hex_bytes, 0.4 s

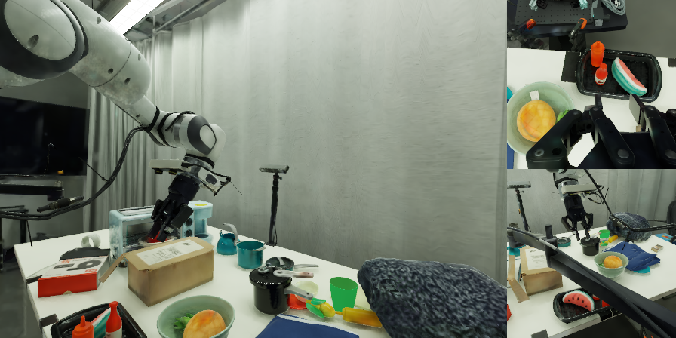R -242 190 628, -36 82 -45, -79 -1 62, 40. Camera 429, 0 3 100, 100 -1 0

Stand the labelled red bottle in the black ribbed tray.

8068027F68008008008CD
